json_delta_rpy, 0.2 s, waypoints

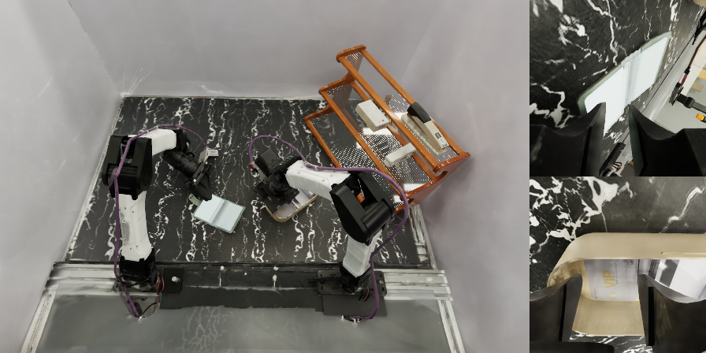R 249 -93 23, 18 11 -98, 64 -77 3, 58. L 277 153 27, -32 -71 -62, -22 -58 78, 22. Camera -179 -40 931, 51 0 -86, 1 -100 1

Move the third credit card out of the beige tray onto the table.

{"right": {"position": {"x": 1.2, "y": 0.4, "z": -7.5}, "rotation": {"roll": 0.2, "pitch": 0.2, "yaw": 0.1}, "grip": 0.64}, "left": {"position": {"x": 1.8, "y": 1.8, "z": -1.7}, "rotation": {"roll": 1.2, "pitch": -1.1, "yaw": -0.9}}}
